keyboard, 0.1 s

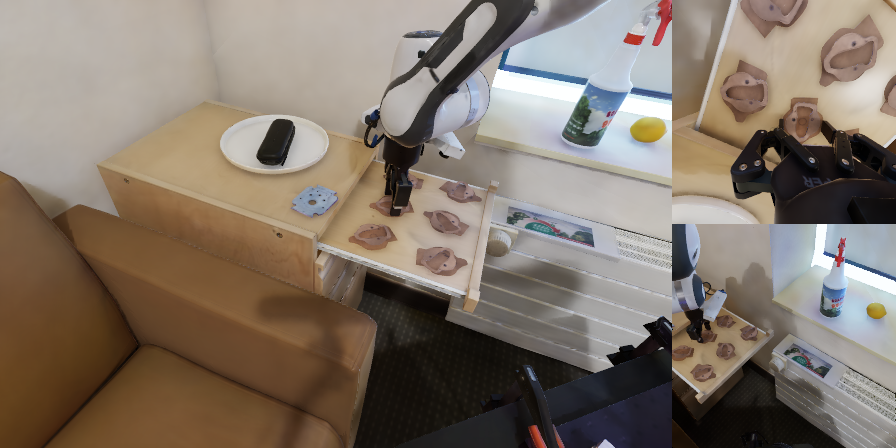R 151 519 639, 1 100 -3, 6 -3 -100, 70. Camera 492, 3 68 73, 100 -5 0

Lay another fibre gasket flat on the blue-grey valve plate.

> d1 r7 w2 e1
